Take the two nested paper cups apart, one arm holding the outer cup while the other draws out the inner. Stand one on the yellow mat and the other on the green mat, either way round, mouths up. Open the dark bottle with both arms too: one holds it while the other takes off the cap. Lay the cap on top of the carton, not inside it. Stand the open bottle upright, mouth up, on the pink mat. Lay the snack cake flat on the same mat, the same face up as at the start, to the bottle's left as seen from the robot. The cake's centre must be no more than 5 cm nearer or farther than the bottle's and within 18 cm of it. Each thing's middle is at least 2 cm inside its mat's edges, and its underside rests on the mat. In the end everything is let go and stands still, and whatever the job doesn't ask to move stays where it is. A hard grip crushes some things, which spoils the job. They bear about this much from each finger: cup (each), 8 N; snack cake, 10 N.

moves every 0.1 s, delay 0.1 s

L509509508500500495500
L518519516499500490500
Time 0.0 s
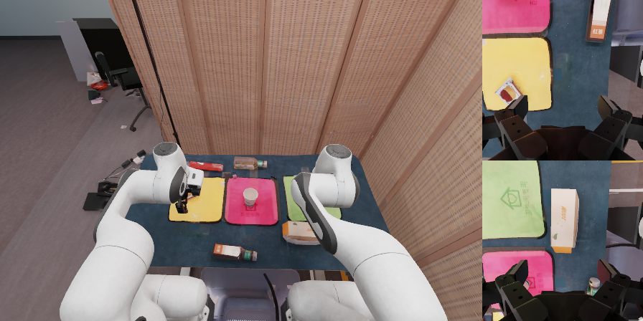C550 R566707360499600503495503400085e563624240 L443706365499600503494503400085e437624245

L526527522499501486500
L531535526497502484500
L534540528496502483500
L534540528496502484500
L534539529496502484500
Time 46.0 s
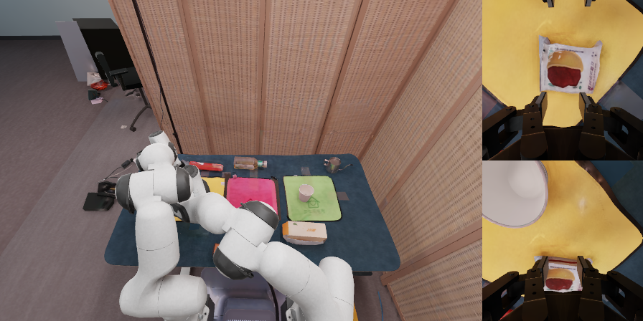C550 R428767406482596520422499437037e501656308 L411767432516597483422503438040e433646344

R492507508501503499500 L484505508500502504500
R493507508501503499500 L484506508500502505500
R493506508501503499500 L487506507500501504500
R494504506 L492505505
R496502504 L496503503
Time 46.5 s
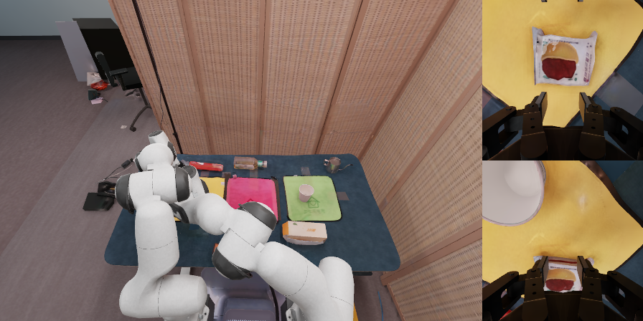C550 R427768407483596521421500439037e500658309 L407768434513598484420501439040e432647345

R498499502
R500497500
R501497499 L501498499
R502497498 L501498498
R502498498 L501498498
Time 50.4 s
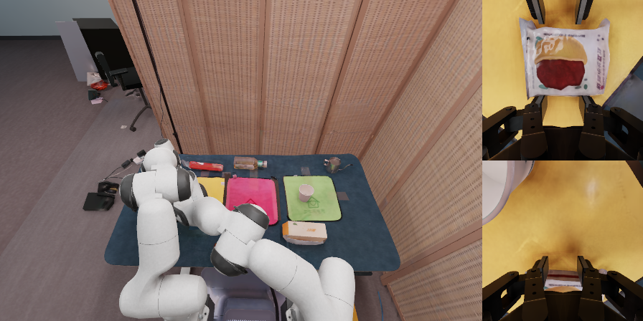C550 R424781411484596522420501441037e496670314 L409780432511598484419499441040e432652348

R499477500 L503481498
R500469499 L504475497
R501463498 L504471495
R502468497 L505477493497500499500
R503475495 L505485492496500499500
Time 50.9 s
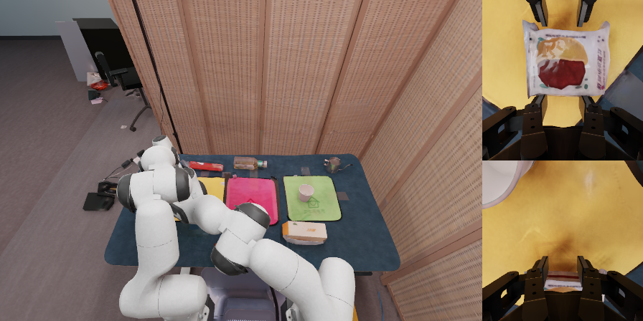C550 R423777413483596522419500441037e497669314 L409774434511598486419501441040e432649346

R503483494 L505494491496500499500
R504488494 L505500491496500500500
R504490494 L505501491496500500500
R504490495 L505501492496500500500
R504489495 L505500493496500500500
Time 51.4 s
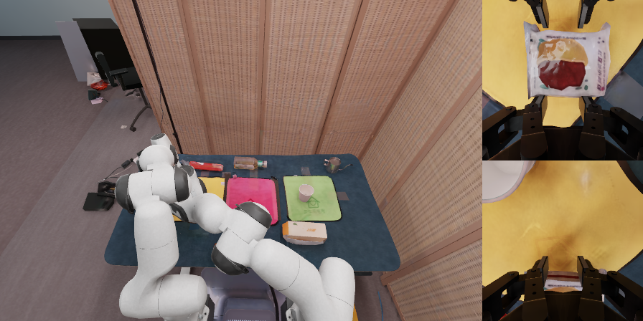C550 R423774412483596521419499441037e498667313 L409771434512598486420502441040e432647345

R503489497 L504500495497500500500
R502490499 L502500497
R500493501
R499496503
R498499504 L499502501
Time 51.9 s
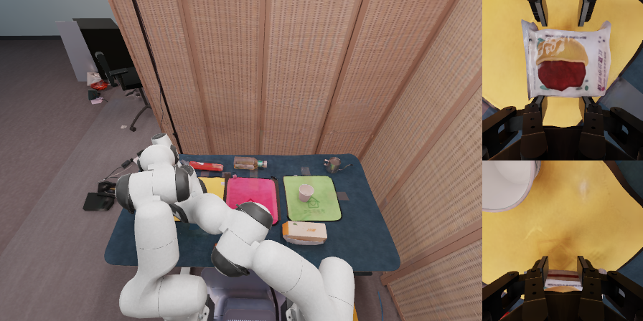C550 R424771411484596521419500441037e498664312 L410771432513598483419500441040e432647345

R498501504 L499502501
R498501504 L499502501
R499502504 L499502501
R499502504
R499502504
R499502504
R499502504
R499502504
R505502506 L505502503
R510502508 L511502505
R521502512 L522502510
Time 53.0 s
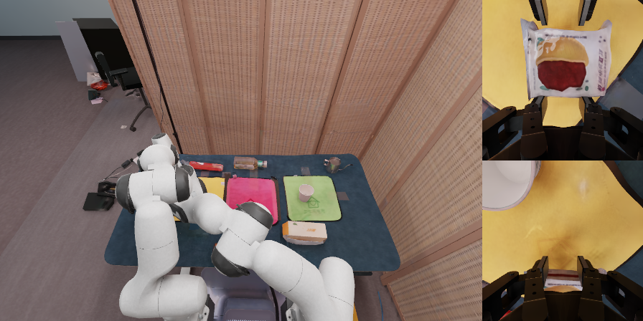C550 R425771411484596522419500441037e498663312 L410770432512598483419500441040e433647345

R530502516 L531502513
R537502519 L537503516
R540503520 L540504517
R539503520 L539505517
R538504519 L538506516
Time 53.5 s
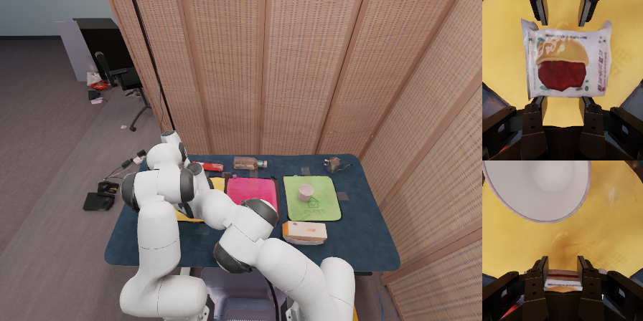C550 R436770415486596523419502442037e501659313 L422769436511598484419500441040e437647345

R537504517 L537507514
R537504515 L537507513
R538504512499499502500 L539507510
R540503510499499503500 L540507508
R541503507499499503500 L542506505
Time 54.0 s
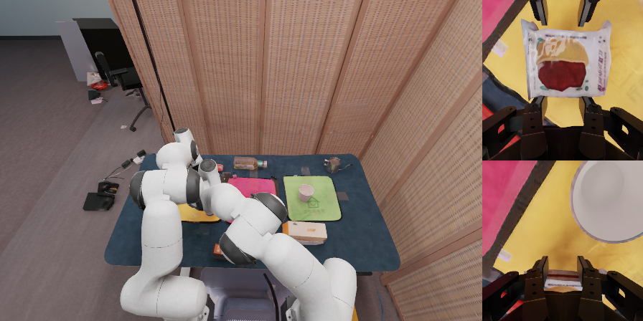C550 R451771420487596523419503442037e506654316 L437770441512598485420500441040e441649347

R542502504499499503500 L543506503
R543502501499499504500 L544505500
R544502499499499504500 L545505498
R544501497499499504500 L545505496
R545501495499499503500 L546505494
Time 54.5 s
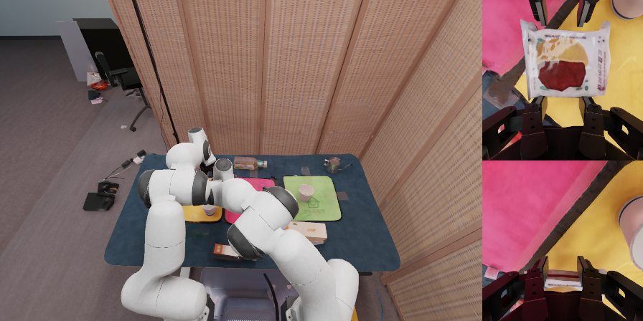C550 R468771420487596523419503441037e513648317 L454770441511598484420500441040e447649347

R545501493499500503500 L546505492
R544501492499500504500 L546504491
R544500491499499504500 L545504490
R544500491500499504500 L545503490
R543499491500499503500 L545503490
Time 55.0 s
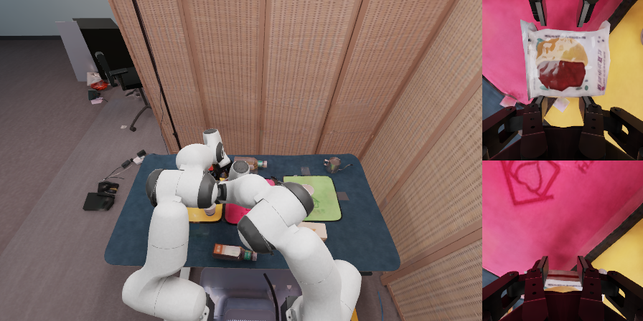C550 R487772417487597522419503441037e521641318 L472771437511598482419499441040e453649346

R543499491500499503500 L544503490
R531509493500500503500 L533512492
R521519495500500503500 L522522495
R508522498500500503500 L510525498
R501522501499499503500 L503526501
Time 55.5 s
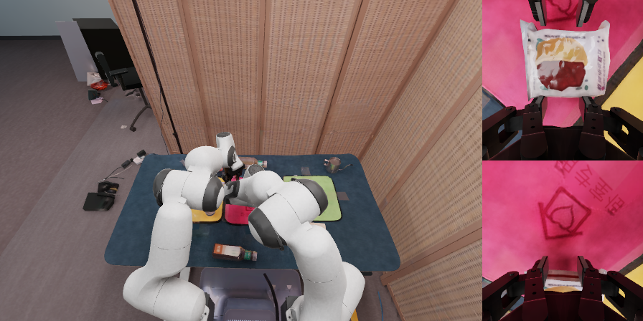C550 R501774413486596523419502441037e528638319 L487773433511598482419498441040e458650345

R497520505 L500523505
R497518508 L499519508
R496516509 L500515509
R496515509 L501513510
R495513509 L501510511503500498500
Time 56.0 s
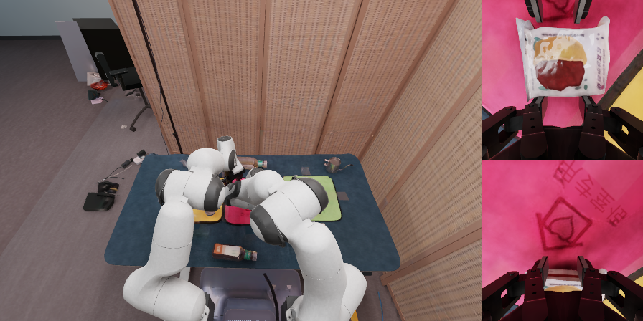C550 R502777411485596522419501441037e529638321 L486778431510598481419497441040e458651346

R495512510 L501508511503500498500
R495512510 L501507511503500498500
R495512510 L501507511503500498500
R498512506 L498507515503500498500
R501511502 L496506517
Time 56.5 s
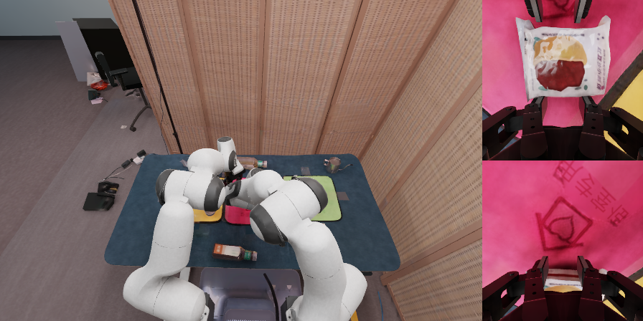C550 R502778411485596522419501441037e529639322 L486779432510598481419497441040e458652346

R504509497 L494504518
R506506493 L493502519
R506505490 L492500519
R506505487 L492499519
R506504485 L493497518
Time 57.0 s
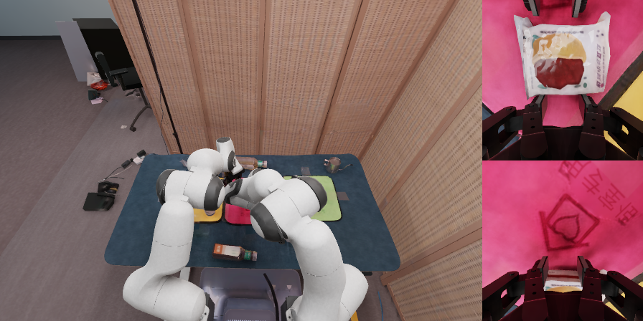C550 R503779413484596524419501441037e529640323 L485781434511598482420498440040e458654347

R506503484 L493496517
R506495483 L493488517
R507486481 L492480517
R508468479 L491463517
R509451477 L490448517
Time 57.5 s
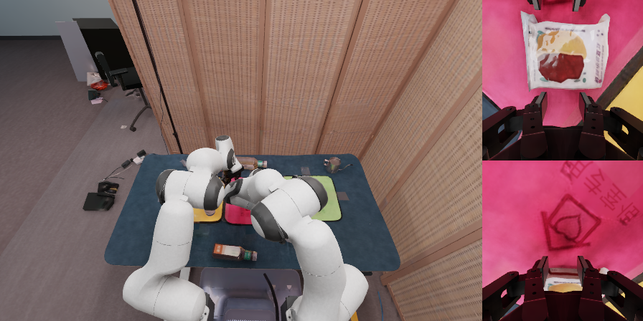C550 R504778413484596525419502441037e530639323 L485779436512598482420498440040e457654348

R508457475496499500500 L491453514
R505471472495500501500 L491464510
R505488471495500500500 L492479507
R506500472494500499500 L492489505
R507505475494500498500 L492494504
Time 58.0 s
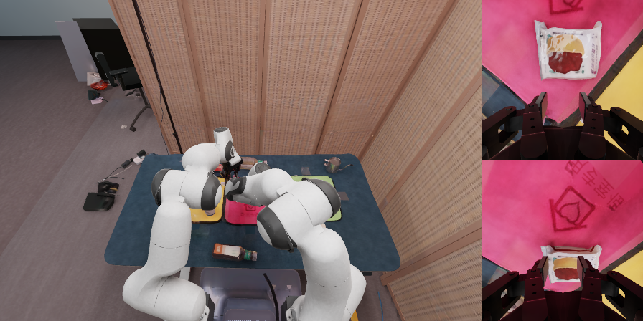C550 R504765413482595527419502441037e533632316 L484768439512598483420499440040e456651346

R506505478494500498500 L492494504
R504502482496500499500 L493494504
R502498488 L496494504
R500496493 L498494503
R500496497 L501495502
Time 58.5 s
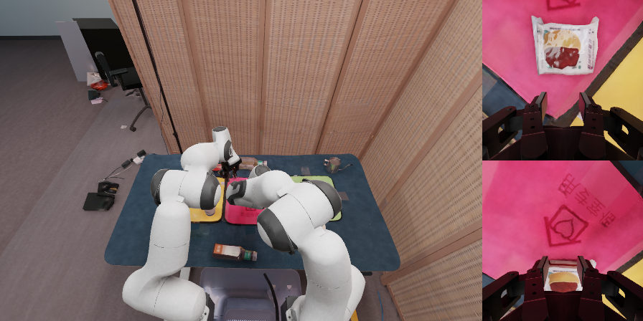C550 R505768408484596523419501441037e534632314 L482768440512598483420499440040e455651346

R500497500 L502497500
hold
R500502502
R500503502
R500503502
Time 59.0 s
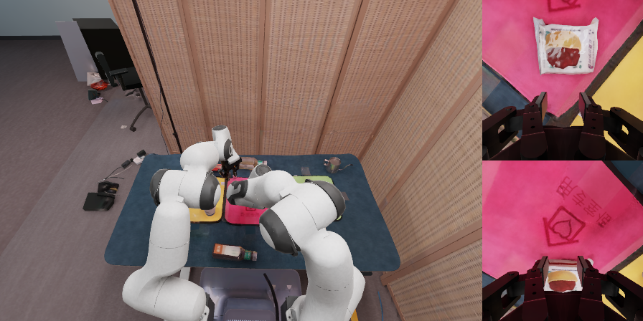C550 R506766407484596522419500441037e535630313 L483766440512598483419500441040e455650345

R500503502
R500503502
R500503502
R500503502
R500503502
R510497502 L501497486501497502508
R520492502 L502493471502494504508
R529487501 L504488459503490505508
R526486500 L504487463503491505500
R527481496 L504483459504490505511
R527476494 L501483458505489506510
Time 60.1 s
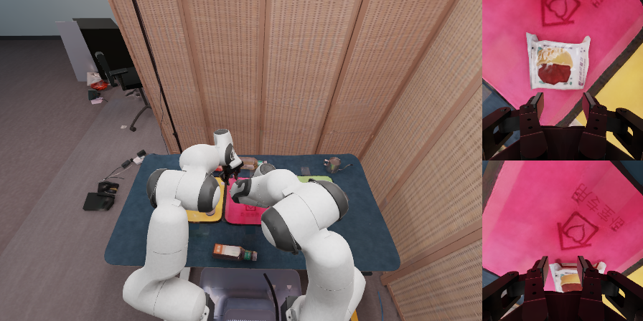C550 R512765409486596523418502442037e537630313 L484765431510598483422497437048e455643340

R530473493500498502500 L500483454506487507510
R524476492500498502500 L499486462505489506500
R525475492499498502500 L500486460505489505510
R525475493 L500485459505488505510
R528473494 L500485456506487506509
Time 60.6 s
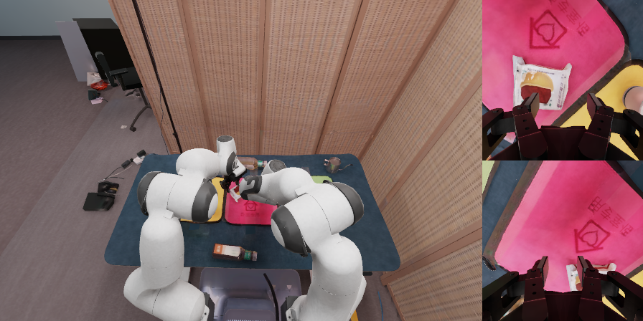C550 R522760408486596523418502443037e543626310 L485760417505599487429495429063e455633328

R522477494499499502500 L500487464505489505500
R520473495499501502500 L501488462506489505508
R518470496498503501500 L501488460506488505508
R519466498497505501500 L501489456506487505508
R513471497498504502500 L502490464505489503500
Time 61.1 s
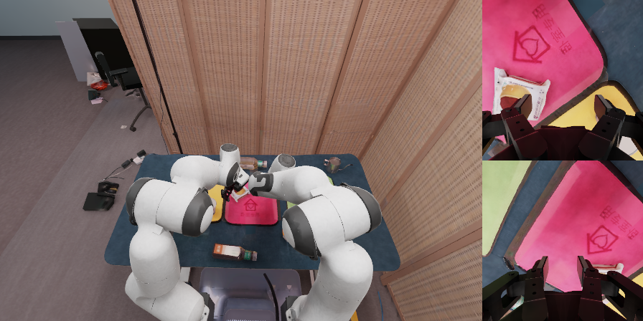C550 R531753409488597521417502444037e549623306 L486757402499600491438492422076e454626317

R509468500497506502509 L502491462506489503506
R506466502497507501509 L501492461506488504505
R506462505496509500508 L502494455506487505505
R503467506497507501500 L503494464505489503500
R501466507497508501506 L504495462506489502500
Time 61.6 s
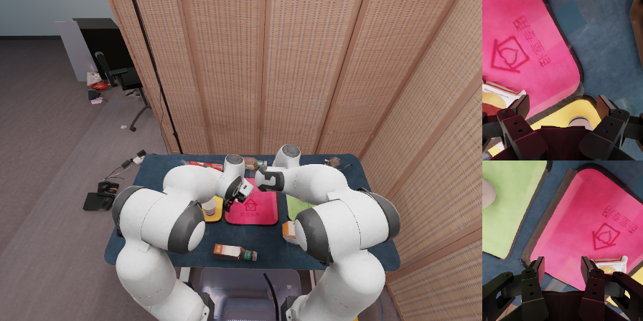C550 R536743410490598518413500451045e555620302 L486755387492600494448491415081e451621306

R500466508496509500506 L505497461506488502500
R499464509495510499506 L505499455507487503500
R498469508496507500500 L506498464506489502500
R497469509496508500506 L507499462506489502500
R497468509496509499506 L506500461506489502500
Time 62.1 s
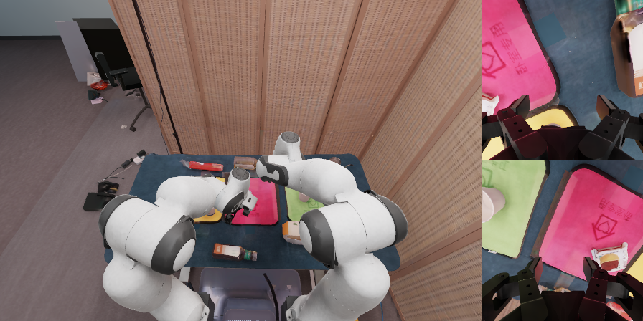C550 R537733413493599513408499462052e557619300 L487756373487599497458492410081e448618297

R497466510495510499505 L507503456506488503500
R496471509497508499500 L506502464505490501500
R496471510496508499506 L507503463505489501500
R497471510496509498506 L506503462506489502500
R496470512495509498506 L507504459506488502500
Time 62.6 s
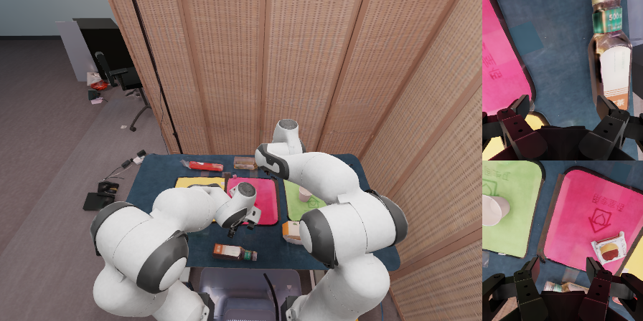C550 R536723416496600508404498473061e557620300 L487758358481598499468493406081e446617291

R497475512496508498500 L507502465506490501500
R497478513497507498506 L506501468505491501500
R498483513497506497506 L505500473505491501500
R498486513497505497506 L505500476505492501500
R498488512497505497500 L504500479504493501500
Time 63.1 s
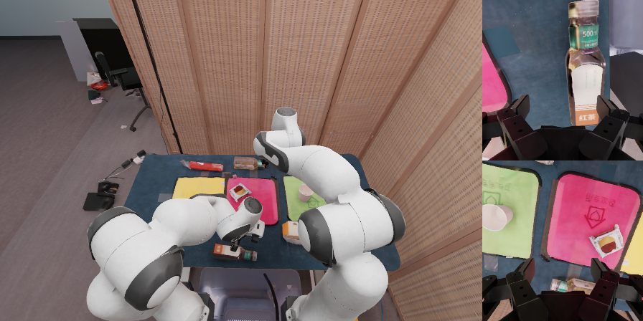C550 R535714418497600504402498483069e556620301 L489760346476597501477495403081e445616286

R498489512498504498500 L504499482504493500500
R499491511498503498500 L503498485503494500500
R499491509498503499500 L503498487503494500500
R499492508498502499500 L503497487503495500500
R498492508499502499500 L503497487503495500500
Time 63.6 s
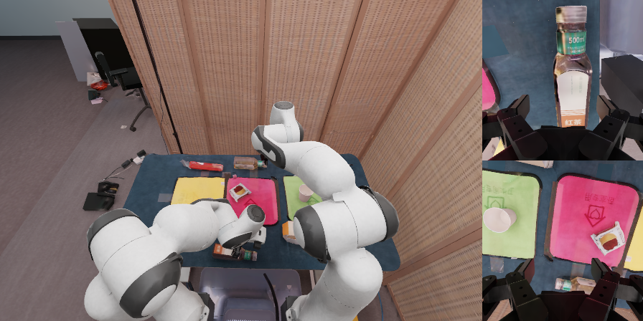C550 R535711419500600501401500487070e554621303 L489762341474597502482497402081e445616284

R498492508499502500500 L503497487503495500500
R498493508 L503497489503495500500
R498495507 L503496492502495499500
R498497506 L502496495502496499500
R498498505 L502495496502496499500
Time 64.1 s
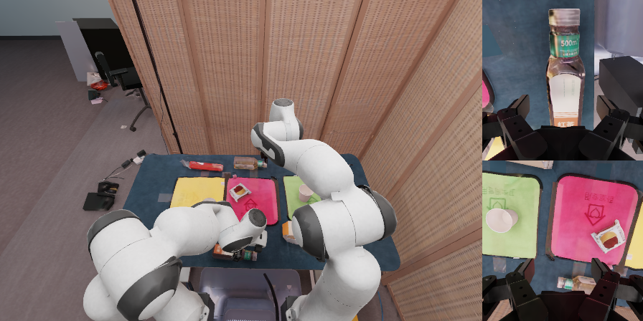C550 R535709420500600501401500489070e553621304 L489762338473596502483498401081e445616283

R498498505 L502495496502496499500
R498498505 L502495496502496499500
R497499504 L502496496501497499500
R497500502 L501497497
R497500500 L501498498
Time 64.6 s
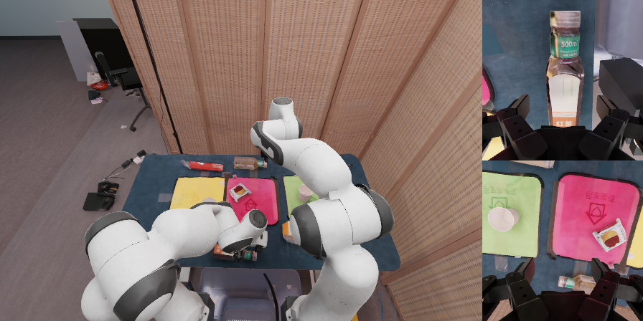C550 R535708422501600501401501490070e553622305 L490761337474596504486500401081e444616282

R498500499
hold
L501502499
L501502499
L501502499
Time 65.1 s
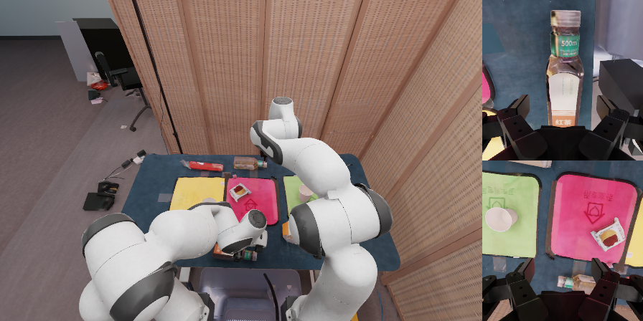C550 R535709422500600500400500490070e552622305 L489760337474597504487500401081e443616281

L501502499
hold
hold
hold
hold
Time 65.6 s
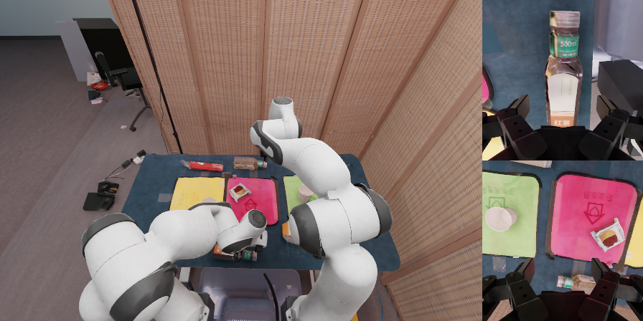C550 R535709422500600500401500490070e552622305 L490761337474597503487500401081e443616281

L498516500
L496531500
L496534501
L493543504
L491548507
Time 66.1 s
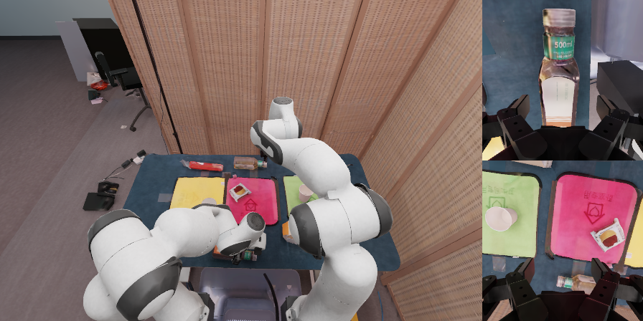C550 R535709422500600500401500490070e552622305 L488765335475597502487499401081e446616285

L493542508
L495536506
L499525506
L502517508
L504511509
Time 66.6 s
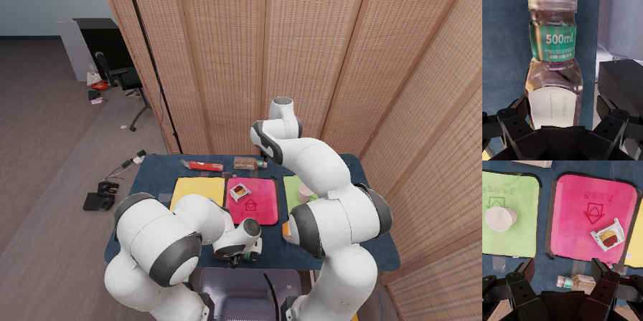C550 R535709422500600500401500490070e552622305 L485777335473596501487498401081e453618296

L504508509
L504506509502501499460
L504506509502501499460
L504506508502500499460
L502507505501500499460
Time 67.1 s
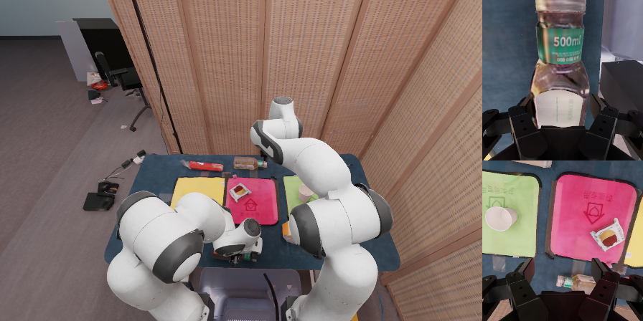C550 R535708422500600500401500490070e552622305 L485777336474597503487499401059e454619297

L501508501500500500460
L501508501499501500460
L501508501499501500460
L501508501499501500460
L501508501
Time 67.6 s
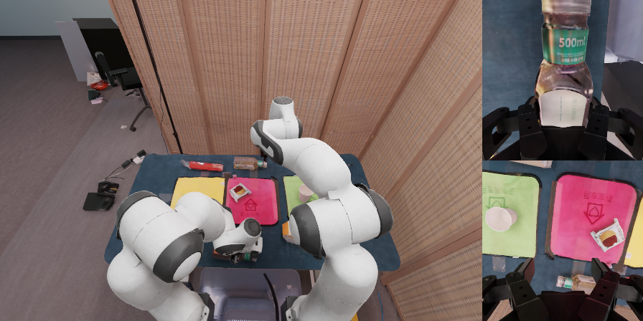C550 R535708422500600500401500490070e552622305 L486777337474596504487500401050e453619297

L501508501
L501508501
L501508501
L501502501
L501496501
L501479501
L501463500
L500465501
L500468502
L499475501502502500490
L499481498
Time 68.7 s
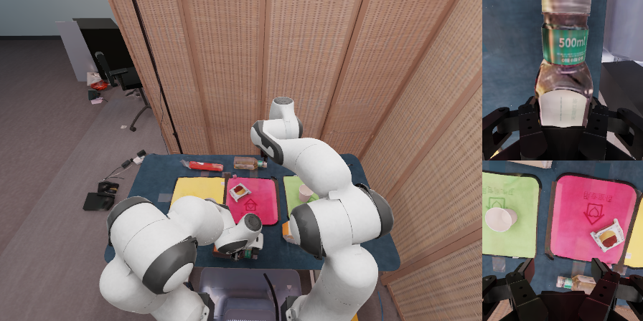C550 R535708421500600500401500490070e553622305 L486772338474597502488499401050e451617293

L498485496
L498486495
L499487497
L500487500502502499490
L501490502503501499490
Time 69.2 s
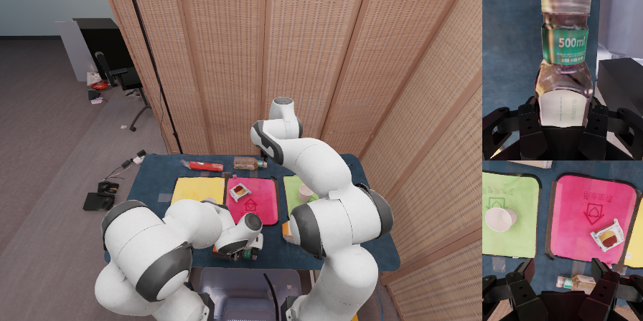C550 R535708421500600500401500490070e553622305 L485770337473596501487497401050e449617290

L502493502
L502497502
hold
L501502500
L501503500
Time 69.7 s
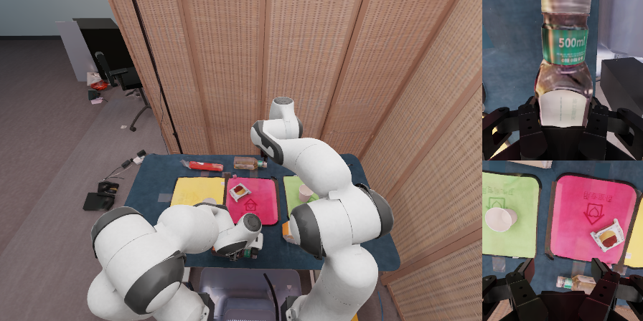C550 R535708422500600500401500490070e553622305 L486767337474597504486500401050e446616285

L501503500
L501503500
L501503500
L501503500
L501503500
L501503500
L507496513499499494490
L513489525498499488490
L515486530498500485490
L517481539499500482490
L518477542500500480490
L516478537501501482490
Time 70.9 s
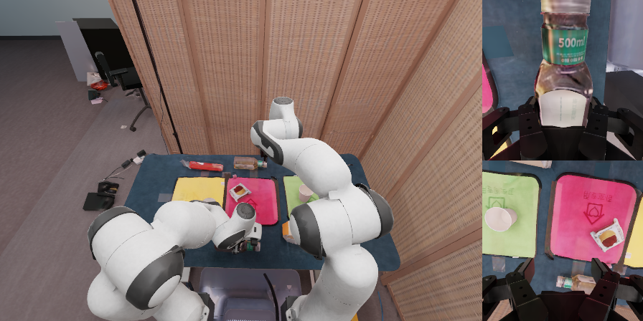C550 R535708422500600500401500490070e553622305 L490764344487599499489498401050e445616287

L517476538502501481490
L519474539502501480490
L517475536502501482490
L517474540503501482490
L518473543503500480490
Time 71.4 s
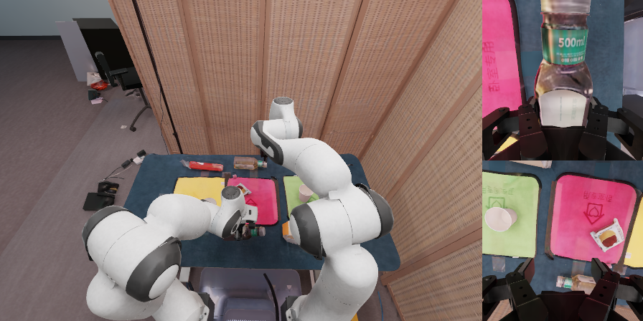C550 R535708422500600500401500490070e553622305 L496758356510599497490498401050e443616288

L516476539503501482490
L515478542502500482490
L516480545501500481490
L514485541501500484490
L514489546501500484490
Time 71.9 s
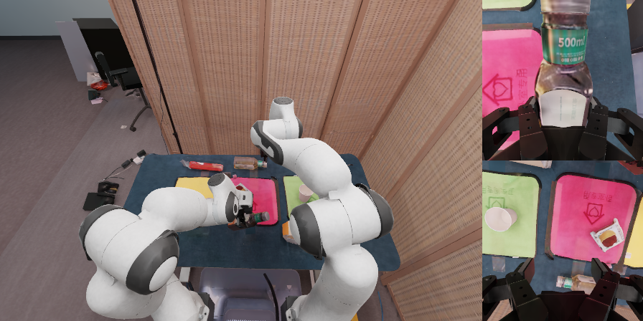C550 R535708422500600500401500490070e553622305 L503749367534594496491499400050e442616291

L516492550501500482490
L513495544502500486490
L513497549502500485490
L514498552502499483490
L510499545502500485490
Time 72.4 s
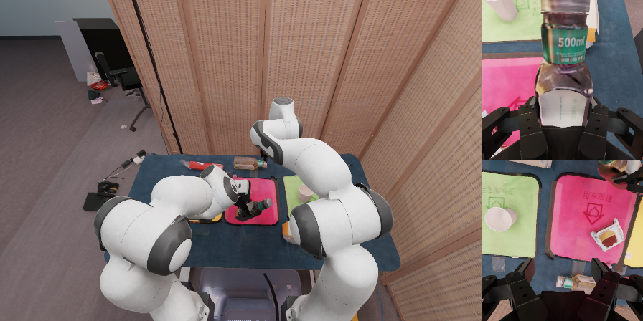C550 R535708422500600500401500490070e553622305 L510746378554584495492499400050e447618298

L508501551502499484490
L508502555502498482490
L505501548502498485490
L505502552502498484490
L508502554502498482490
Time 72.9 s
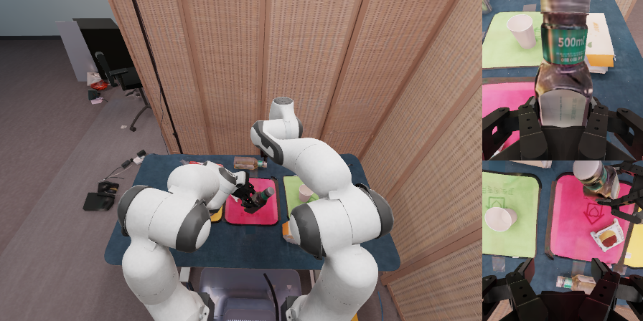C550 R535708422500600500401500490070e553622305 L517746391571570493492498400050e455623309

L505500547503498484490
L505502551503498483490
L507502554502498481490
L505501546502498484490
L506502550502498483490
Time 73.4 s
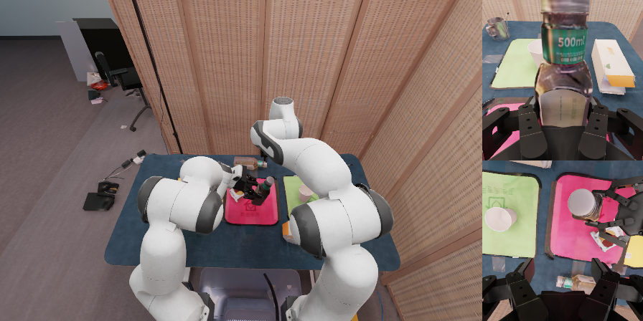C550 R535708422500600500401500490070e553622305 L523746403585552493493498400050e460630322

L508502553502497481490
L506500546503498484490
L503511543503498486490
L500518538503498488490
L498517532503497490490
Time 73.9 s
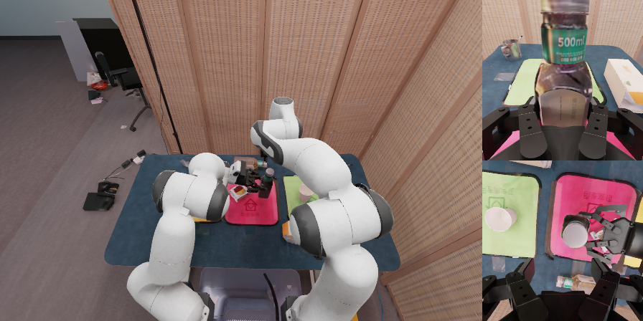C550 R535708422500600500401500490070e553622305 L529748415593536493494497400050e463640334

L495520525503498493490
L493518520503498495490
L491514517503498496490
L490510516504497497490
L490505515504497497490
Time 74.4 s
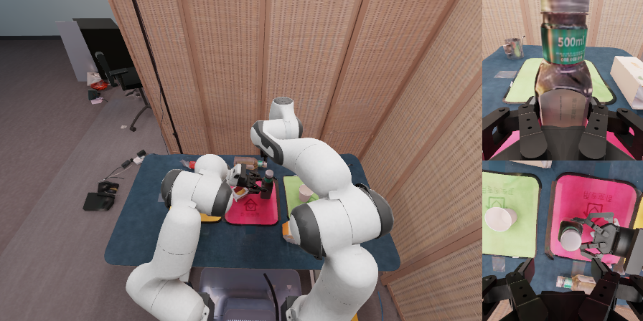C550 R535708422500600500401500490070e553622305 L531756418595531493494496400050e465649341

L490504515504497497490
L489503515504498497490
L489505515503498497490
L489504515503497497490
L489504514503497497490
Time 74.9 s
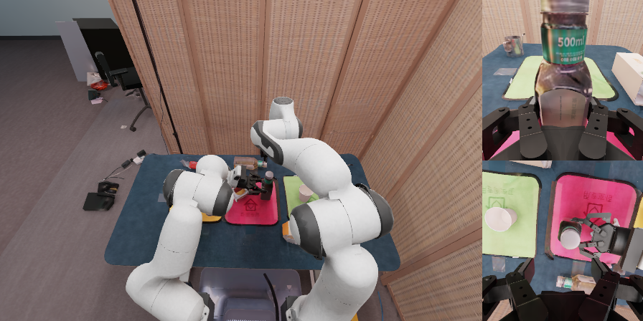C550 R535708422500600500401500490070e553622305 L531759418595531493494496400050e465651343

L489503514504497497490
L489501513504498498490
L489501513504498498490
L489501513504498498490
L489501513503498498490
L489501513503498498490
L489501513503498498490
